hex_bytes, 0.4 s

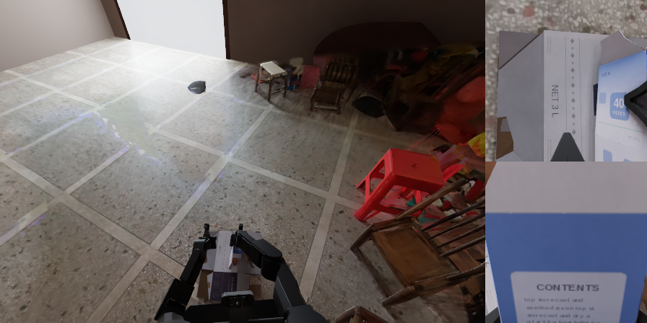R -51 1360 577, -16 98 7, 98 17 -8, 62. L -200 1253 557, 21 84 50, 98 -21 -7, 0. Camera 1464, -1 71 70, 100 1 0

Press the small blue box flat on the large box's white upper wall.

8048038048058087F17DB800800800800800800FFF
